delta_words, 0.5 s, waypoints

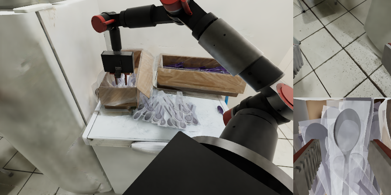R -137 405 609, -2 100 2, -100 -2 7, 40. L -628 727 -6, -54 68 50, 70 3 72, 70. Base. Head -48 40. Camera 547, -1 64 77, 100 1 0

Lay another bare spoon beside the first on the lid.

R right 42 up 57 away 34 tipaway 6 cw 33 tipleft 5 L right 0 tipaway 0 B500500500 E500500
